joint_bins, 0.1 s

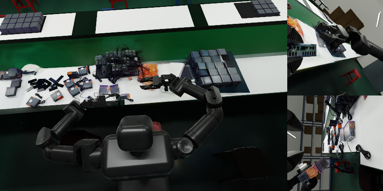R joints 84 -127 -69 -93 104 10 -38, 514 -48 203, 13 95 -30, -99 13 -4, 38. L joints -36 70 -53 -104 31 -32 -36, 419 119 191, 20 -96 -19, -81 -6 -59, 28. Camera -140 -38 1232, 48 -2 -88, -8 -100 -2

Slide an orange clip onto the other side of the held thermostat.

126 130 129 125 125 121 133 104 129 128 128 128 120 126 133 0
